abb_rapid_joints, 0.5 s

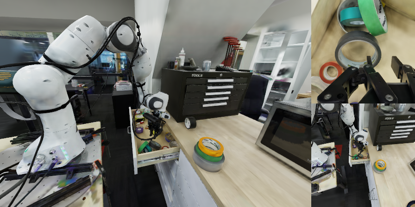R joints 8 43 -1 -119 -2 147 -6, 480 57 -69, -27 -5 -96, -25 97 2, 35. Camera 177 -538 457, 44 82 -36, 89 -46 3
MoveAbsJ [7.7,43.4,-0.6,-118.6,-2.1,147.5,-5.8], vmax, fine, tool0;
g_MoveTo 34.6;

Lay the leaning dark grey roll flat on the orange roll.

MoveAbsJ [8.5,43.8,-1.2,-118.7,-3.3,148.7,-4.5], vmax, fine, tool0;
g_MoveTo 34.8;
